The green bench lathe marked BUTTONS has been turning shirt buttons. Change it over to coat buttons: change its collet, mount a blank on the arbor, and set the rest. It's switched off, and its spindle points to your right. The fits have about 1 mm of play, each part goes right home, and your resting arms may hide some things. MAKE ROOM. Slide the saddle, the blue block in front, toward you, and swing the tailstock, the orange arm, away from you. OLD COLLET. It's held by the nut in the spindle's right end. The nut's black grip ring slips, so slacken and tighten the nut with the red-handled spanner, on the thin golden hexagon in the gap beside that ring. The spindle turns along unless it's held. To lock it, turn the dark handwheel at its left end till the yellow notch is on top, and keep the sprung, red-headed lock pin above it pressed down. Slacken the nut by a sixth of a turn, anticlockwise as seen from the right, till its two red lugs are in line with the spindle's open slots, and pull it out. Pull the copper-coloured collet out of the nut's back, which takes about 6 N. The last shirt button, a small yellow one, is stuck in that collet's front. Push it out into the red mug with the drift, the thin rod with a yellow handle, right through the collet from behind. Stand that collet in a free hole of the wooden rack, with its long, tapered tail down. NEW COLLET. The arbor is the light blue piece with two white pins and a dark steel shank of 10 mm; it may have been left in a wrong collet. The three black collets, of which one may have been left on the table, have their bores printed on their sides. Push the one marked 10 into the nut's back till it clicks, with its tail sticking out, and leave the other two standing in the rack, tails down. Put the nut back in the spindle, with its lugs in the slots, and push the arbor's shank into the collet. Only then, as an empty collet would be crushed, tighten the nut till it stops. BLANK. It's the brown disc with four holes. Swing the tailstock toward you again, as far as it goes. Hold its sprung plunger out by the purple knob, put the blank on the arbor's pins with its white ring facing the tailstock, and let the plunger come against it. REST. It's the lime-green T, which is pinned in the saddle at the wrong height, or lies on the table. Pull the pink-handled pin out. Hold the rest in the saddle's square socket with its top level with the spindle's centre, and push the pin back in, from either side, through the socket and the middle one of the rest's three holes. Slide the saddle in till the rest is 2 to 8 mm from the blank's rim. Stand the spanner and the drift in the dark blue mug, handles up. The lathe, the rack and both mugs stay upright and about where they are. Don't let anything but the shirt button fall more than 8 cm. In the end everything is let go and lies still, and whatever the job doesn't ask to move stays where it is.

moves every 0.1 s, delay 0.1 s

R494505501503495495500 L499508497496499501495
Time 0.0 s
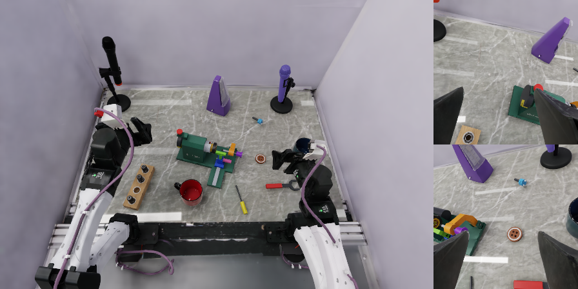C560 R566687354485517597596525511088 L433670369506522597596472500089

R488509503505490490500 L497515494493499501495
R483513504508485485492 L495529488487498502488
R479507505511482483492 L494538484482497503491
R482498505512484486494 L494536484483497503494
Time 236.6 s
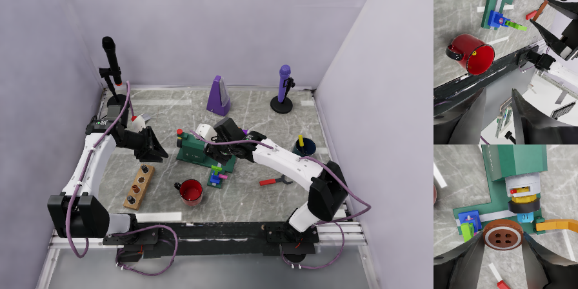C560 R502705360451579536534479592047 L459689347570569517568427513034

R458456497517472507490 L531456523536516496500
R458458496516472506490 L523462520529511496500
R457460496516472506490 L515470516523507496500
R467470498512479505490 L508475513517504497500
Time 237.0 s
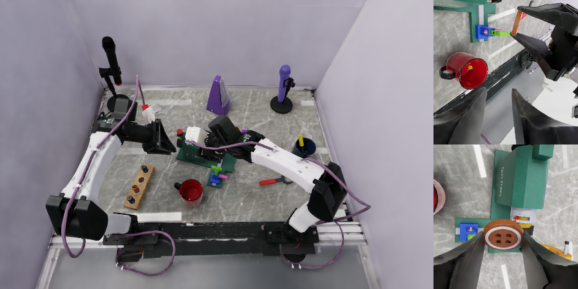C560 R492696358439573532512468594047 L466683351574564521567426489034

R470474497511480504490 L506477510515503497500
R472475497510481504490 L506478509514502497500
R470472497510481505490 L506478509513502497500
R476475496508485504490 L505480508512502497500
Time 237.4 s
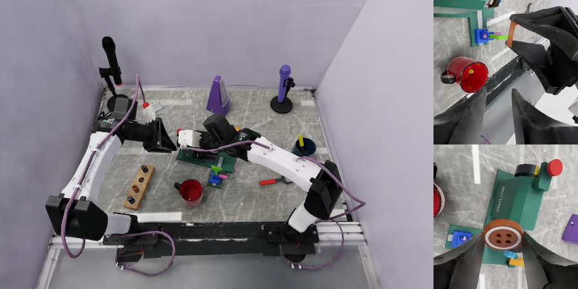C560 R485693358433570526496461592047 L466682352575562523566426485034

R479478495507487504490 L505485506509502498500
R482481495506489503490 L503493503504501499500
R482481495505489503490
R482481496505489503490 L500502501
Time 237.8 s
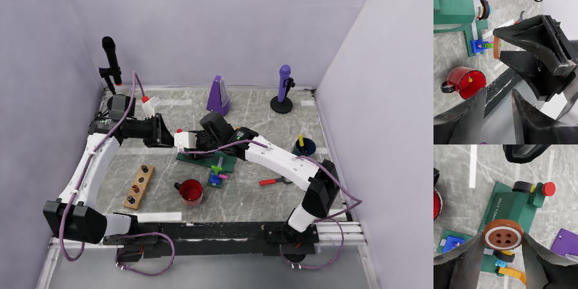C560 R481690357430568523487456589047 L467677354577558528564427477034

R483481496505490503490 L499502500
R483482495504490503490 L499502500
R484482494504490503490 L499502500
R487484495503492503490 L499502500
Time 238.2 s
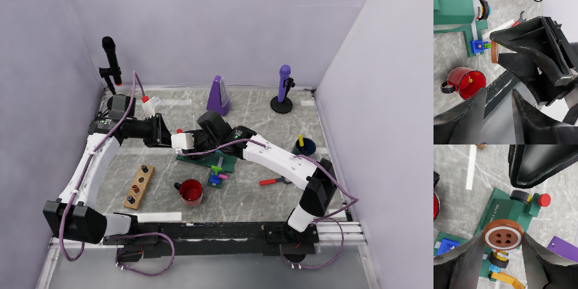C560 R478688357428567520481453586047 L467677354577558528564427477034

R490485496502494503490 L499502500
R491486497502496502490 L499502500
R492486497501496502490 L500502500
R492486497501497503490 L500502500
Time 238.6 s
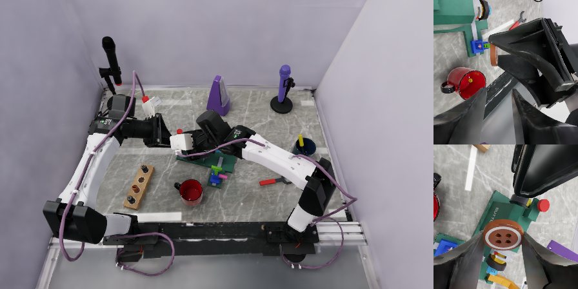C560 R477688356428566518478453585047 L467677354577558528564427477034

R492487497501497503490 L500502500
R493489497501497503490
R495492498
R497497499
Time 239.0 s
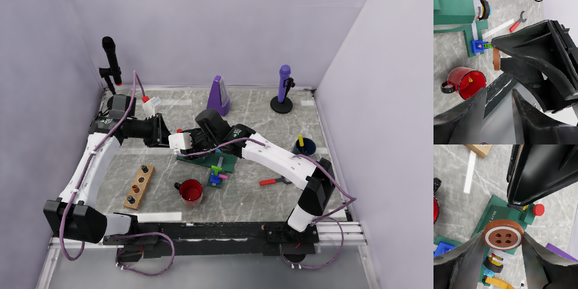C560 R476685356426565517477451584047 L468677354577558528564427477034

R499500500
hold
hold
hold
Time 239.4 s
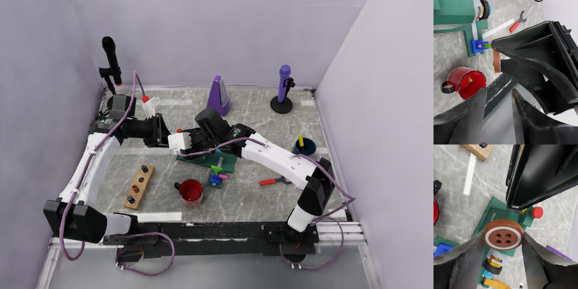C560 R475685355425564516476451584047 L468677354577558528564427477034

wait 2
L503504503499500501500
L507508506498500502500
L511512508498500503500
L512512509
L510510511
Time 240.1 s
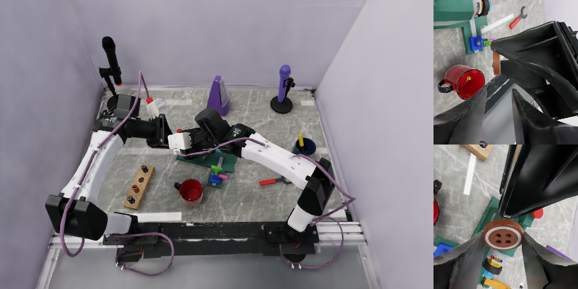C560 R475685355425564516476451584047 L470680354576560524564426479034

L507509511502498502500
L506510510
L506512509
L506513508
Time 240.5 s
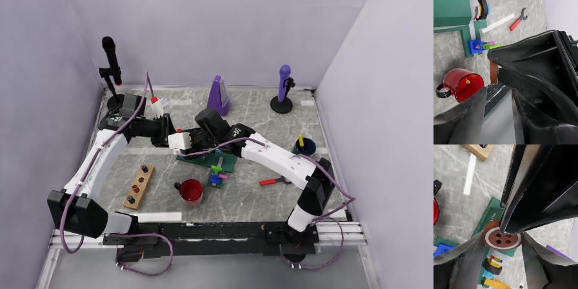C560 R475685355425564516476451584047 L473680355576560524565427479034

L506513507
L504514506
L502514505
L500512505
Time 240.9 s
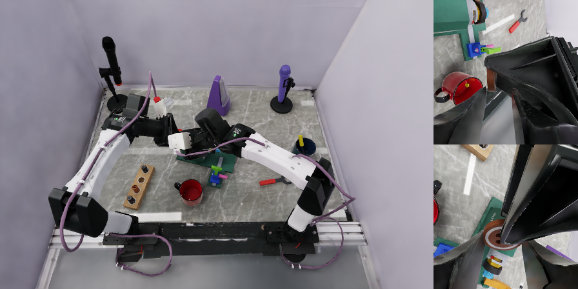C560 R475685355425564516476451584047 L475681356576560524565427478034

L499511504
L499511503
L499510503
L500506502
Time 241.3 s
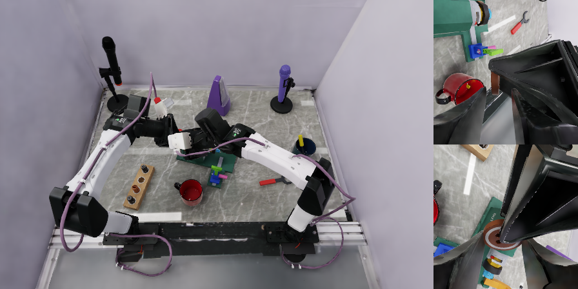C560 R475685355425564516476451584047 L475683357575561525566427479034

L500502502
hold
hold
hold
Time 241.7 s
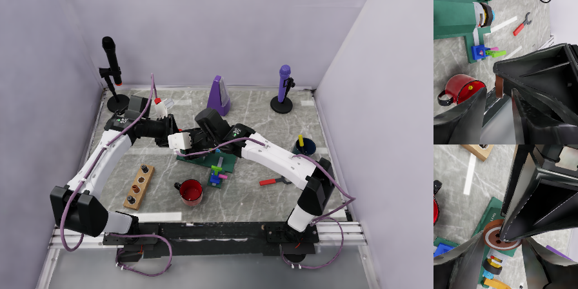C560 R475685355425564516476451584047 L475684358575561526566428479034

hold
L500500499500500499466
L500500499500500499466
L500500499500500499479
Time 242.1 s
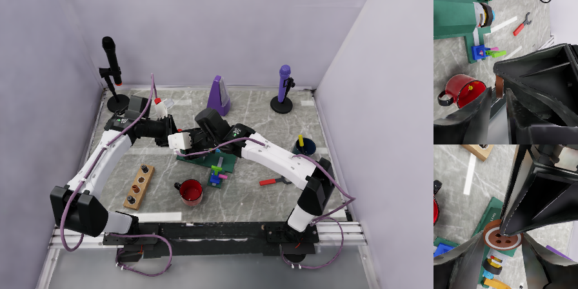C560 R475685355425564516476451584047 L475684358575561525566428479014

L499500500500500501493
L498500500500500501493
L498500500500500501493
hold
R500499501501500500527
R500499501501500500527
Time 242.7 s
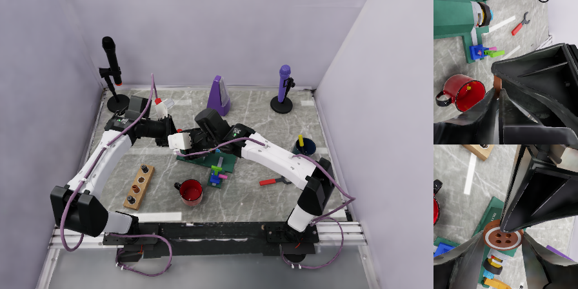C560 R475685355425565516476452584047 L475684357576560525565427479007

R505495500501501500526
R510491499
R520482496 L501498499
R530474494 L501498500
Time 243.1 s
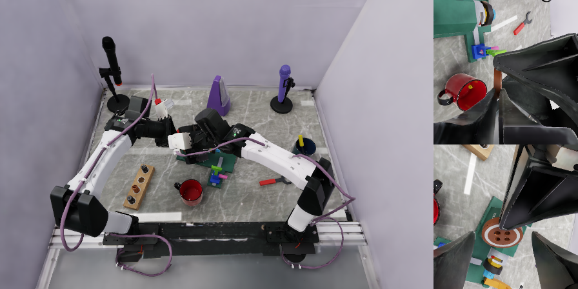C560 R476685355426565516476452584073 L475685357575562525566428479007

R527474494 L501497500
R520479496 L501497501
R511489497 L501497500
R506500496 L501497501
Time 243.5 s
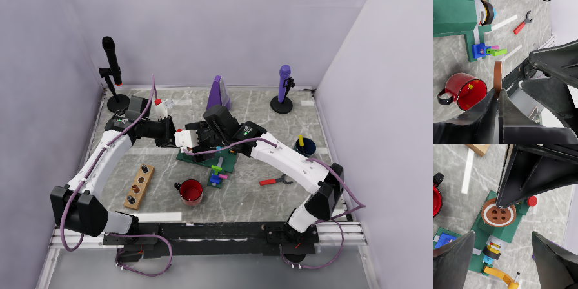C560 R481678354425563518478450583073 L475685357575562525566428480007

R506502497 L501497501
R505501497 L501497501
R504500498 L501497500
R503499498 L501498500
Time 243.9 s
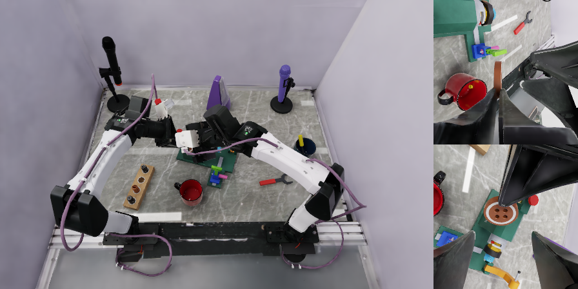C560 R482678354426564518477450584073 L475685357575562525566428479007

R502499498
R502498498
R501498499
hold
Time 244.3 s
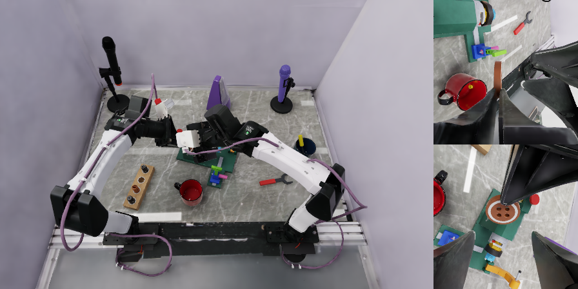C560 R482678353425564517477451584073 L475684357575562525566428479007

R500503500
R500504500
R500504500
R500504500
R500504500
R500504500
R500503500
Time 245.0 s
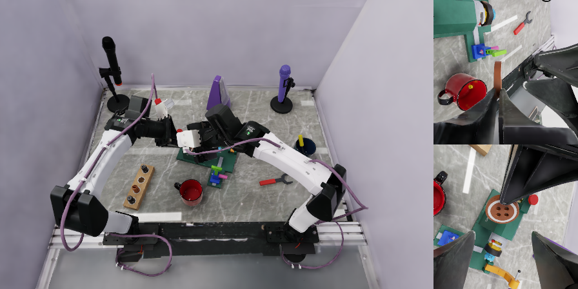C560 R482677353425564517477450584073 L475684357575562525566428479007

R500503501
hold
hold
hold
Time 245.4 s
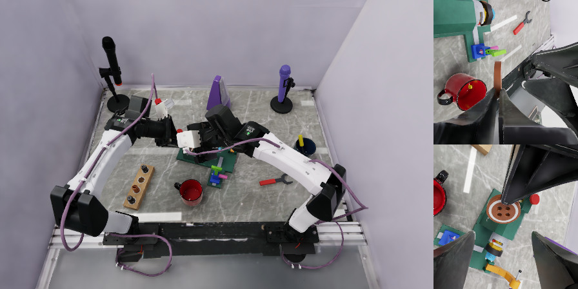C560 R483678353425564517476451584073 L475684357575562525566428479007

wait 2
R509494501497501501500
R518488502494502502500
R529481501490504504495
R537472498487505506495
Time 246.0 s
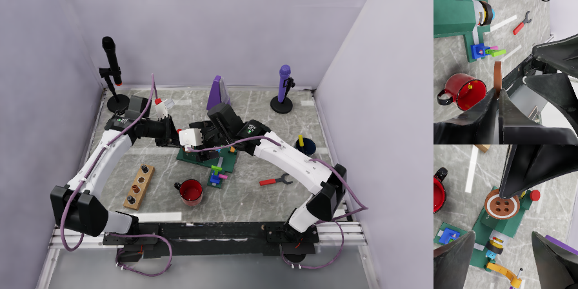C560 R485678355426565516478453586073 L475684357575561525566428479007

R540463493485505508500
R527467490489503507500
R527471491487502507500 L508501504502499502493
R530478492484503507500 L516502508505498504493
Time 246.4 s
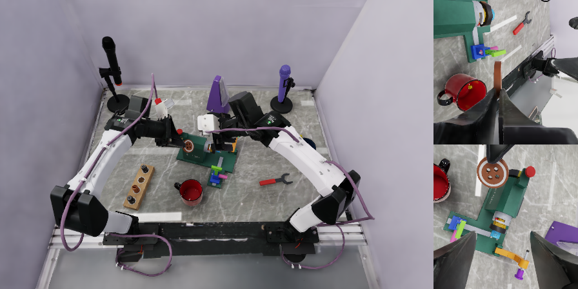C560 R497672358424563516487461591069 L475684357575561525566428479007

R532482494483503507500 L519503510506497506493
R534485499483505507493 L525506517508495510493
R530487496484503508493 L529509525511491513493
R528490496483502509495 L534510530513490514493
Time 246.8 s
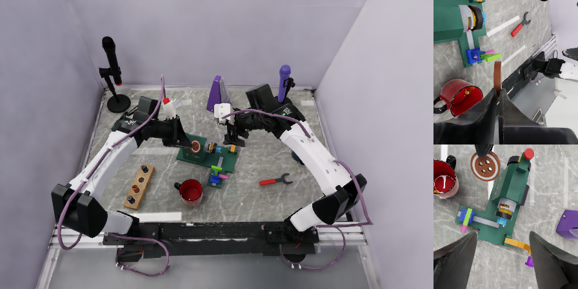C560 R508670361422561513495474596065 L482684357574562526568431474007

R529495500482503510500 L535513532515488516493
R531500506481504510500 L533514533517486517493
R523503504483502509500 L525511531516486515493
R519510509482501509495 L521512528517486515493
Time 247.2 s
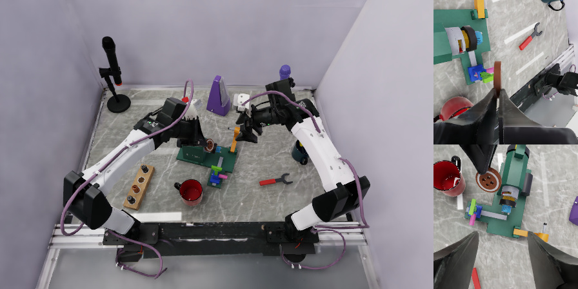C560 R520670364418557511506489599063 L496688361565568535576444468007

R517515513481501509495 L518513526518485516493
R515514513482501509500 L516512523518486515493
R516514519482502509500 L515513517518487515493
R513511520483502510500 L511514515519486515493
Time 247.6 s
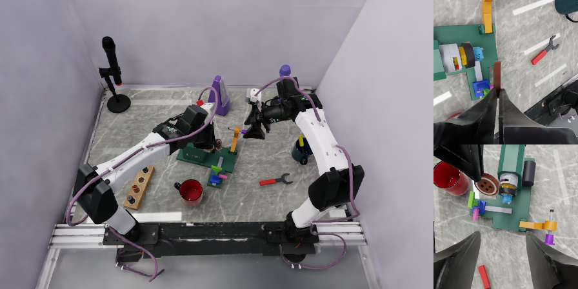C560 R528677371416553507512506599058 L504693363553571547584458466008

R511510521484502510500 L508513514519486514493
R512513523483503510500 L504519509518486515493
R513514524483504511500 L500526504518486516493
R512513524484504511500 L495531502516485516492
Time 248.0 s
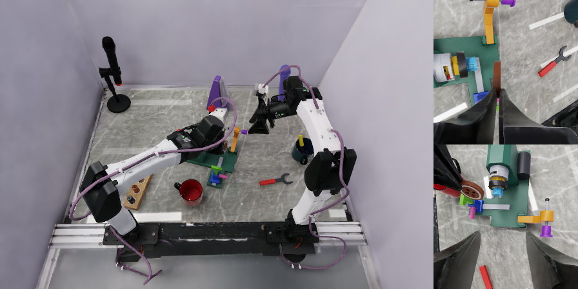C560 R533683380413549505518521596058 L510695363544567560590472465008

R510517522484503510495 L493534496517485517492
R509520521485503510495 L491534495518485517492
R506519517487502509500 L489531494518486516492
R504525513489502509500 L488521501514487512492
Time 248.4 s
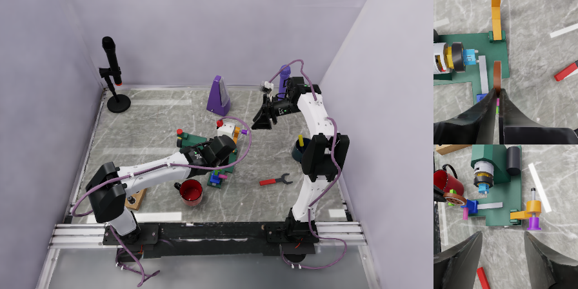C560 R539692388411545504522535591054 L512704357532564570594489467008

R501528510491501508500 L486511508511488508492
R499530509493501507500 L486504512508490505493
R498524505494500506500 L486504511507491505493
R497525503495500505500 L486506509505492505493
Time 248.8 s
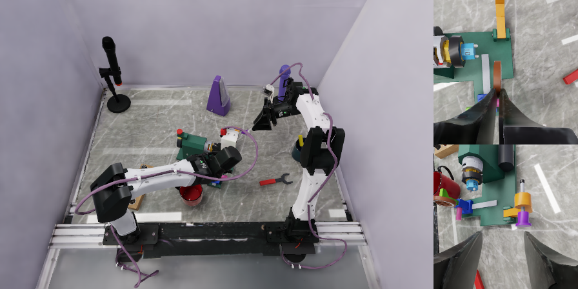C560 R541701392409542503523542588054 L512706356527561575595495470008

R497522502496500505500 L486507508505493505492
R496521501497500505500 L488508507504494505492
R496521501496500505500 L490507505503495505492
R497518501496500505500 L494503504502497503492
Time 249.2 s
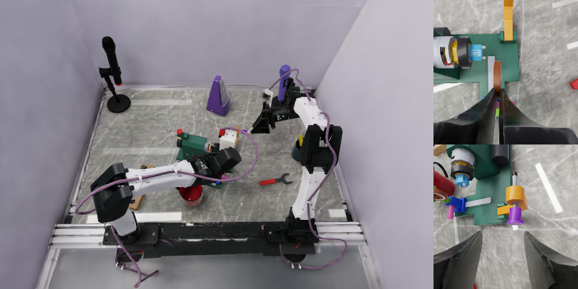C560 R541708393409541503523543587054 L510707357522559578596498474008

R497515501496500505500 L496500503
R497513500495500505500 L498498501
R496512499495500505500
R496512498495500505500
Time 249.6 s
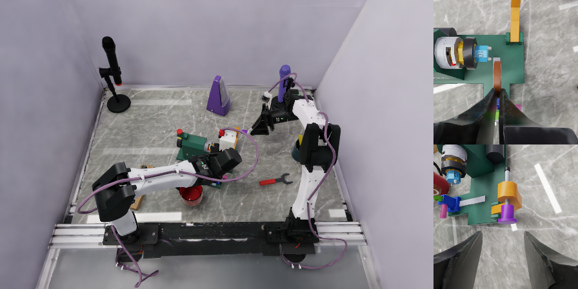C560 R541712394409541504523543587054 L509708358519558579597501476008

R496513497495500505500
R496510497495500504500
R496507497495500504500
R496504497494500504500
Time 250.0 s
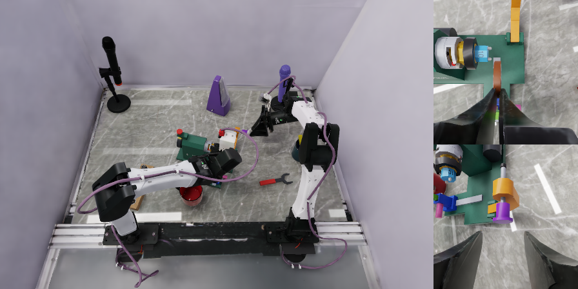C560 R541714394409541504522543588054 L509708358519558579597501476008

R496503496494500504500
R497503495494500504500
R496503495494500504500
R497503496494500504500
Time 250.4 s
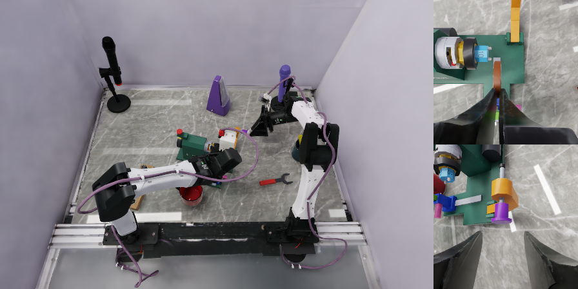C560 R541715395408540504522543588054 L509708358519558579597501476008

R497502496495500503500
R498500496496500502500
R499497497
R500497498
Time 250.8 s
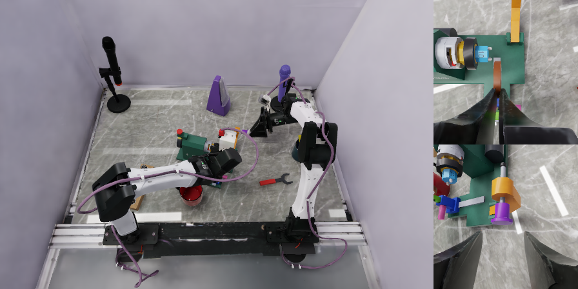C560 R540716394407537502521547585054 L509708358519558579597501476008

R500497499
R500498500
R500498501
R500498501
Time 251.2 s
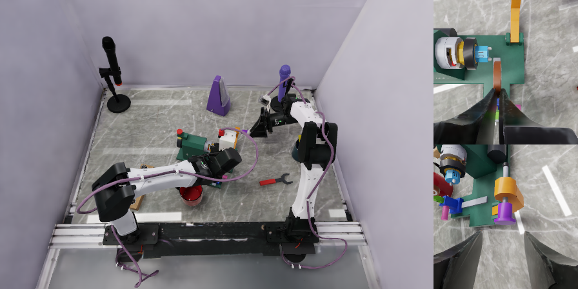C560 R540716393407537501521549585054 L509708358519558579597501476008

R501498501
R501498501
R500498501
R500498501
R500498501
R500498502
R500498501
R501498502
R501498502
R500498501
R500498501
R495501503500500500500
R490503504499500500500
R488504505
R486505504
R485506502
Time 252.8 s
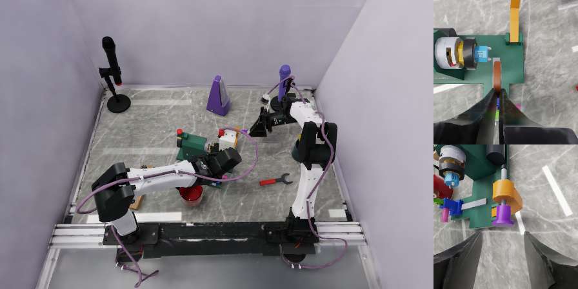C560 R539716394407537502522550584054 L509708358520558579597500476008

R486508501
R488509499
R488510498
R490509497
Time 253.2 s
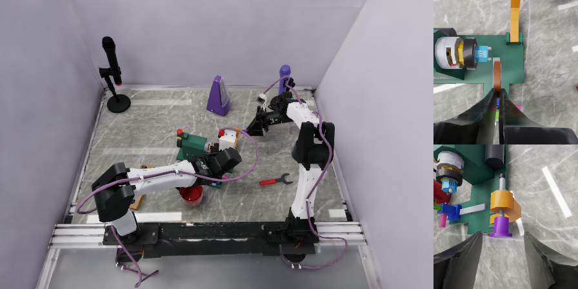C560 R536716395407537502521550584054 L509708358520558579597500476008

R492507497
R495505497
R497504498
R497504497
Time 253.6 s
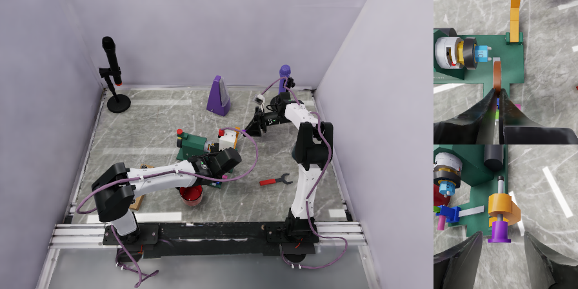C560 R534718395407537502521550584054 L509708358520558579597500476008

R497503497
R497501497
hold
R500498500
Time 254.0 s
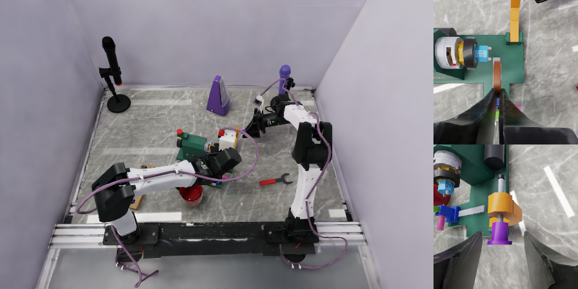C560 R533719394407537501521551584054 L509708358520558579597500476008

R501497501
R501499501
hold
hold
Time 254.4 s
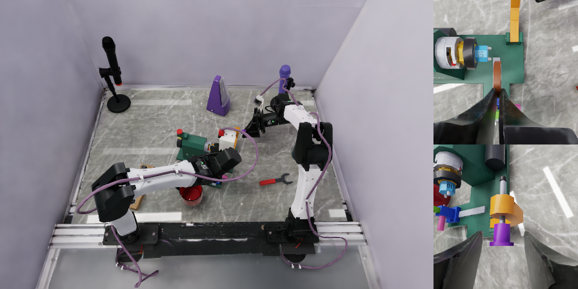C560 R533718394407537501521550584054 L509708358520558579597500476008

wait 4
R501500500499500500460
R501500500499500501460
R507501499499501500460
R513503499499501498476
